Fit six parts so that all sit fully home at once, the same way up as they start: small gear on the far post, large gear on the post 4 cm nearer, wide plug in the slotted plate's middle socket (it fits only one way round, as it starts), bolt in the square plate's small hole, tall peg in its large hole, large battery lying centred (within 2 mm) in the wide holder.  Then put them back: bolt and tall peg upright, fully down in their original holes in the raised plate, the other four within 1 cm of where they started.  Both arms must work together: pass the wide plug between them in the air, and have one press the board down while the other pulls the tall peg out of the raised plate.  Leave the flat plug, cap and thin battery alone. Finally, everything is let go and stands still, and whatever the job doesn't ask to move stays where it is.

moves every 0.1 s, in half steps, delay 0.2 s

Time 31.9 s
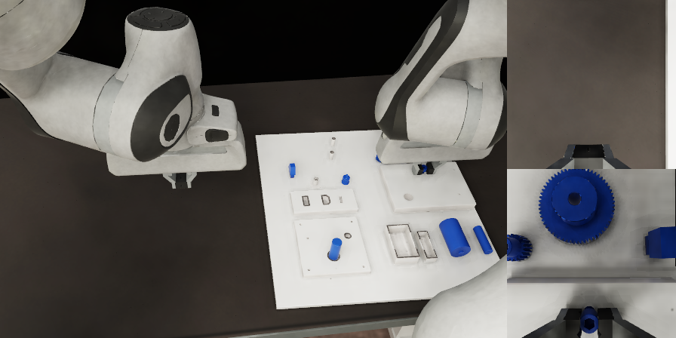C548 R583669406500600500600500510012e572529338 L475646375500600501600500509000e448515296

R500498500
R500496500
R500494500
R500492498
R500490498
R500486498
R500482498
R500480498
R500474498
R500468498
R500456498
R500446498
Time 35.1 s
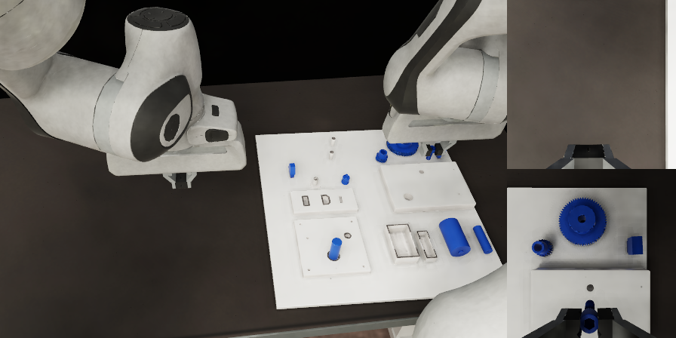C548 R583656406500600500599500511012e571521328 L475646375500600501600500509000e448515296

R501506504
R501506504
R501506504
R501504504
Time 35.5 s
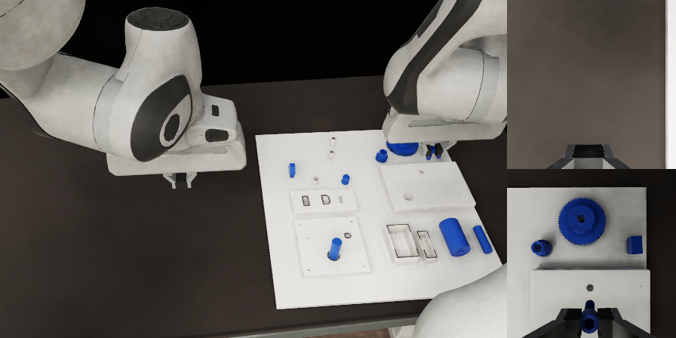C548 R583656405500600500600500510012e571521328 L475646375500600501600500509000e448515296

R499502504
R499500504
R499498504
R499498504
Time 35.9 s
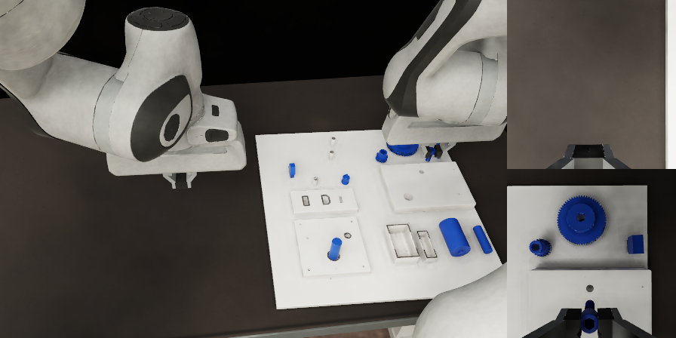C548 R583657406500600500600500510012e571522328 L475646375500600501600500509000e448515296

R487498493
R476500480
R454502459
R436504439
R424500424
R418494415
R419486411
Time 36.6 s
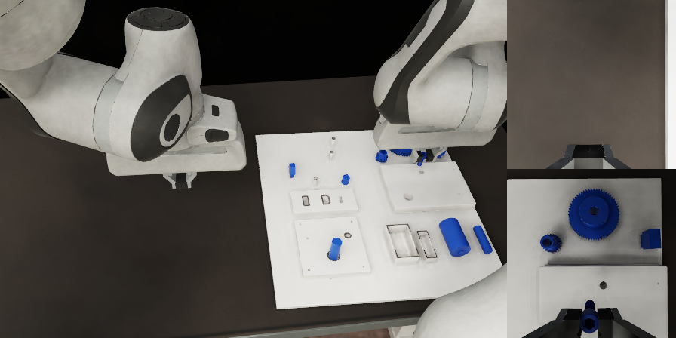C548 R578659403500600500600500510012e569522328 L475646375500600501600500509000e448515296

R422482409
R444480428
R446482429
R444484426
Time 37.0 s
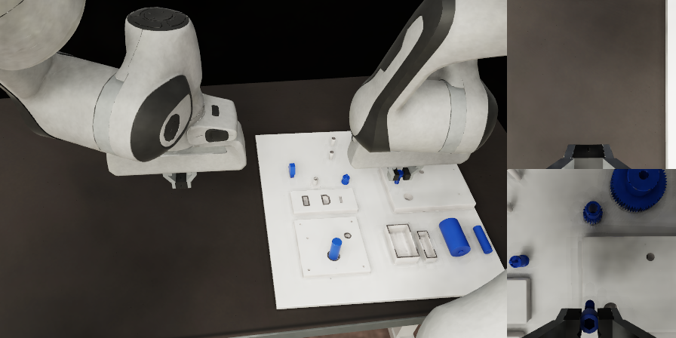C548 R566660393500600499600500510012e565519325 L475646375500600501600500509000e448515296

R434486420
R446486431
R444486428
R446488429
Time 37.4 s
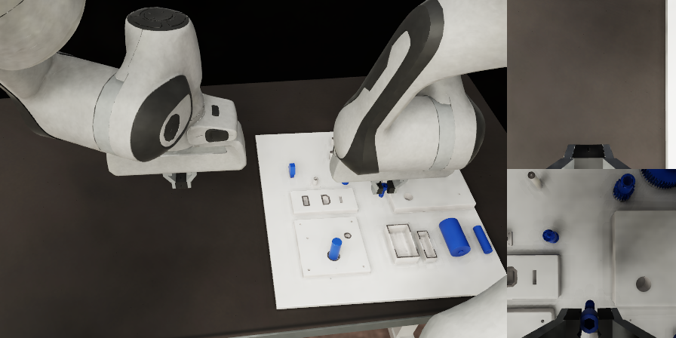C548 R558661385500600499600500510012e563518321 L475646375500600501600500509000e448515296

R448488429
R453488434
R463496445
R473502455
